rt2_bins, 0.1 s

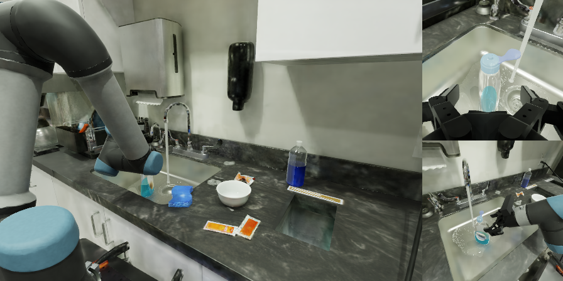R 498 336 75, 64 42 -65, 56 -83 0, 85. Camera -90 -431 413, 80 53 -28, 55 -84 -1

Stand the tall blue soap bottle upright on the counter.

0 131 130 125 128 128 128 0
